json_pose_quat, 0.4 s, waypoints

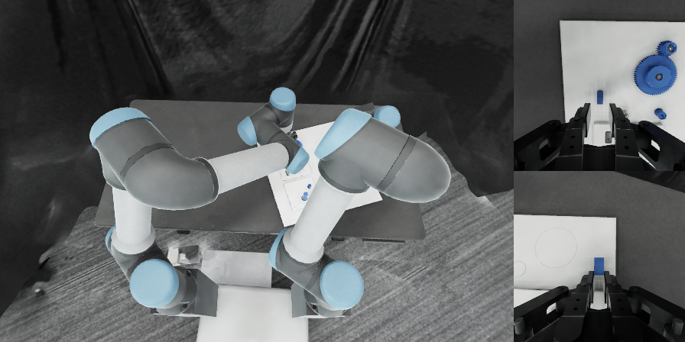R 586 -387 46, 40 12 -91, 30 -95 0, 11. L 494 -101 80, 0 0 -100, 28 -96 0, 22. Camera -92 -42 1046, 46 2 -89, 1 -100 -2
{"right": {"position": [0.586, -0.387, 0.046], "rotation": [0.032, -0.965, -0.149, -0.212], "gripper": 0.011}, "left": {"position": [0.494, -0.101, 0.080], "rotation": [0.000, -0.990, -0.144, 0.002], "gripper": 0.022}}

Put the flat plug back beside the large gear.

{"right": {"position": [0.585, -0.388, 0.039], "rotation": [0.029, -0.969, -0.149, -0.194], "gripper": 0.000}, "left": {"position": [0.494, -0.100, 0.080], "gripper": 0.023}}
